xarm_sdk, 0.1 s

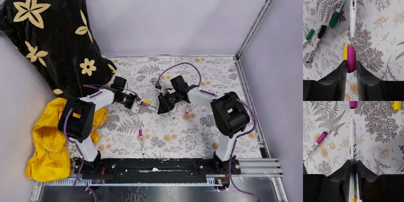R 287 -17 73, -1 77 -64, 77 -41 -50, 10. L 329 85 78, 1 -79 -61, -77 39 -51, 13. Camera -170 11 972, 50 2 -87, 0 -100 -2
right.set_servo_cartesian([286.7, -17.1, 73.4, -142.2, -35.9, 37.6])
right.set_gripper_position(99)
left.set_servo_cartesian([328.5, 85.0, 77.7, -140.3, -37.2, -143.2])
left.set_gripper_position(138)

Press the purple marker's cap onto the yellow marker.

right.set_servo_cartesian([286.8, -17.3, 73.4, -142.2, -36.0, 37.6])
right.set_gripper_position(0)
left.set_servo_cartesian([328.7, 83.6, 76.3, -140.1, -37.6, -143.6])
left.set_gripper_position(0)
